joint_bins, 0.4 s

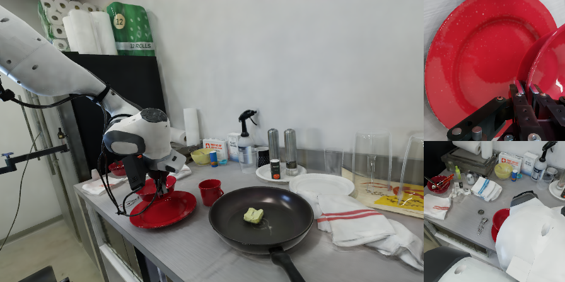R joints 0 9 -2 -134 46 141 -22, 535 51 94, 14 45 -88, 25 84 47, 6. Camera 199 -615 426, 67 71 -22, 70 -70 -14

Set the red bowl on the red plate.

120 148 127 134 139 132 105 0
